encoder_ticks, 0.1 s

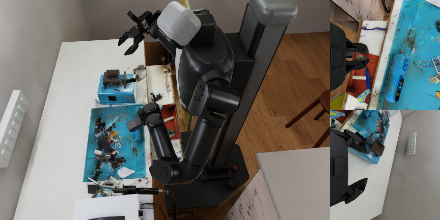R joints 4 -7 -47 -130 31 47 93, 374 -442 205, 76 32 -57, 39 -92 0, 92. L joints -33 36 -78 -120 136 -3 89, 178 34 -4, -19 -4 -98, 23 -97 0, 16. Camera 221 716 1107, -6 -61 -79, -100 9 0
2094,1966,1512,564,2396,2586,3107,92,1676,2462,1159,686,3593,2013,3064,16

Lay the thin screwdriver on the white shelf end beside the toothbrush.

2094,1966,1512,564,2396,2586,3107,92,1625,2451,1099,689,3633,1966,3038,16
